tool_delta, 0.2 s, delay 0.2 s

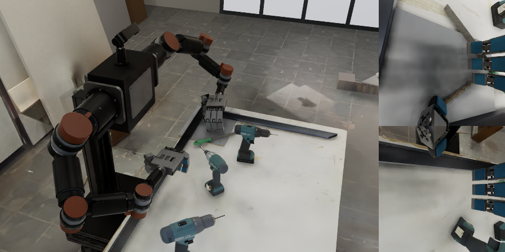R -116 1171 1335, -6 100 6, -83 -2 -56, 75, tips -100 -53 143, -122 -144 145, -95 -162 142, -67 -177 139. L 118 1270 1874, 9 99 -7, 30 -9 -95, 64, tips -101 56 141, -117 143 143, -83 148 140, -51 156 134. Camera 1294, 0 56 83, 100 0 0

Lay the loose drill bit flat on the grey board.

R500500500500500500502t500499500i501501500m500501500r500501500 L500500500500500500506t500499500i500500500m497505501r497505502
